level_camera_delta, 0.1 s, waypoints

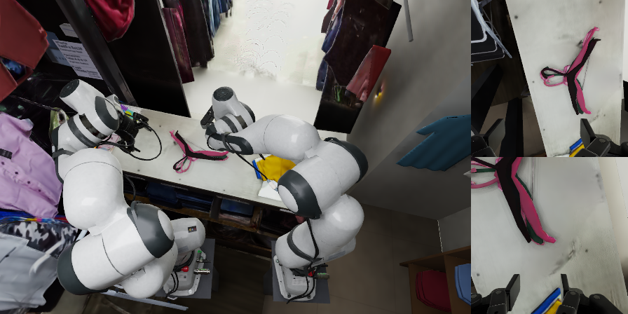R -47 981 653, 0 99 14, 50 -12 86, 52. L -373 847 562, 26 96 13, 40 -23 89, 90. Camera 1184, -1 87 50, 100 1 0

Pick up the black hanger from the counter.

R463516511496488498501 L492500505492488494500
